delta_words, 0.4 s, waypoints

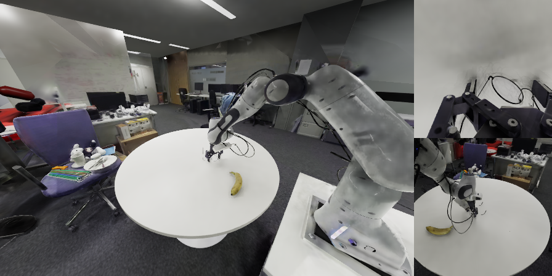R 55 570 769, 0 100 0, -88 0 -48, 88. Camera 571, 0 44 90, 100 0 0

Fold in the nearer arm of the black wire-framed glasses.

R left 2 up 2 away 2 ccw 1 close 6
